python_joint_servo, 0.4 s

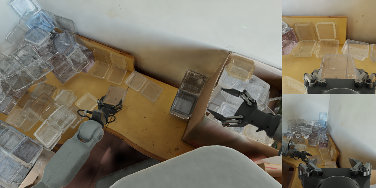R joints 27 -68 -56 138 69 -10 -49, 274 -342 449, 82 42 -40, 51 -85 16, 88. L joints 28 -61 35 -85 -48 21 -16, 580 -35 72, 70 -49 -52, -58 -82 0, 87. Camera 99 -9 1080, 40 -15 -90, -35 -94 0
right.servo_j([0.475, -1.179, -0.983, 2.416, 1.212, -0.174, -0.854])
right.gripper.move(0.088)
left.servo_j([0.488, -1.059, 0.608, -1.486, -0.837, 0.366, -0.274])
left.gripper.move(0.087)

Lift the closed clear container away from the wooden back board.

right.servo_j([0.519, -0.950, -1.097, 2.417, 1.265, -0.183, -0.693])
right.gripper.move(0.089)
left.servo_j([0.489, -1.063, 0.613, -1.473, -0.835, 0.363, -0.263])
left.gripper.move(0.089)
